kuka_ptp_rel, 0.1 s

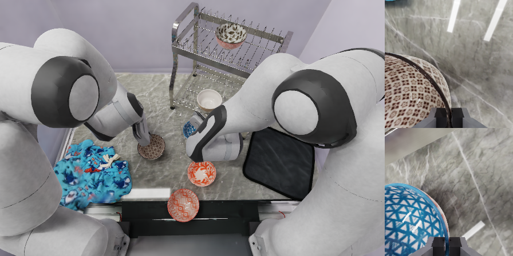R joints 15 24 19 -150 25 190 95, 393 -65 56, 19 20 -96, -66 -70 -28, 4. L joints -18 20 4 -142 -49 146 -32, 403 183 59, -19 -37 -91, 91 27 -30, 4. Camera -36 6 856, 51 -2 -86, 0 -100 2

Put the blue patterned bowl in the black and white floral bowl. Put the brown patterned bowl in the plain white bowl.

R: PTP_REL {A1 0.88, A2 -2.92, A3 -0.76, A4 -0.66, A5 0.16, A6 -2.29, A7 0.48}
R: GRIP(0.0)
L: GRIP(0.0)
